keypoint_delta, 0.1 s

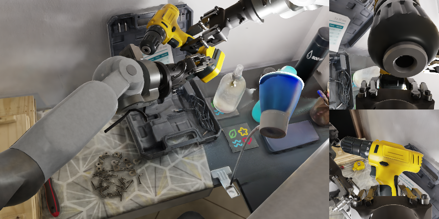R 119 619 642, -72 69 2, 7 4 100, 43. L 174 651 595, 69 41 60, 52 -85 -2, 58. Camera 901, 9 81 57, 99 -11 0

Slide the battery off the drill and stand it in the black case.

R500501501504502544499498459 L494495480479535499522466498
